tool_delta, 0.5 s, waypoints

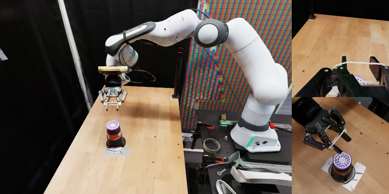R -153 494 602, 5 44 -90, -100 -1 -7, 44. Camera 730, 0 58 81, 100 0 0

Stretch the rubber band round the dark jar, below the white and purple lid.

R416507506505472499499
